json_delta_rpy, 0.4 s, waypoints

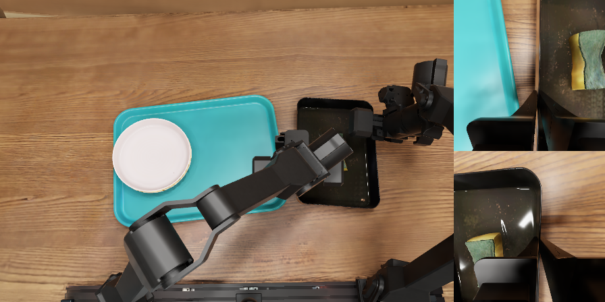R 357 -302 38, 19 16 -97, -9 -98 -18, 1. L 274 -113 37, 32 -19 -93, -8 -98 18, 1. Camera 62 39 786, 33 1 -94, -2 -100 -2

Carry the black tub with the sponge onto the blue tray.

{"right": {"position": {"x": 1.7, "y": 15.3, "z": 36.4}, "rotation": {"roll": 0.1, "pitch": 0.3, "yaw": 0.6}, "grip": 0.00}, "left": {"position": {"x": -0.3, "y": 15.4, "z": 36.1}, "rotation": {"roll": 0.2, "pitch": 0.1, "yaw": 0.6}, "grip": 0.00}}
